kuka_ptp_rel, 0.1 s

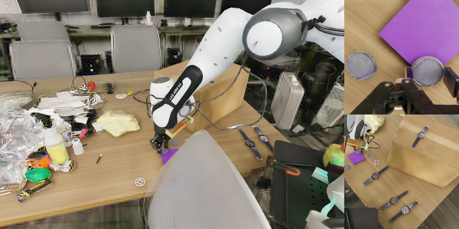R joints -7 62 -3 -89 2 151 2, 646 -103 24, 0 1 -100, 17 98 1, 40. Camera 309 544 700, 35 -76 -55, -90 -43 3

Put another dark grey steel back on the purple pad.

GRIP(6.0)
